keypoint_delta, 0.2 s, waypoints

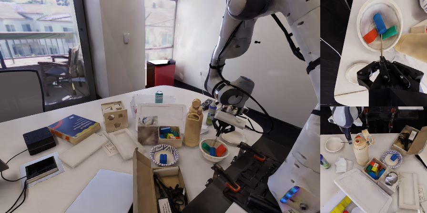R 348 560 756, -16 98 9, -89 -18 42, 4. Camera 641, 2 46 89, 100 -4 0

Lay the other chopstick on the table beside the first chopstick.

R500492499499500510507501506
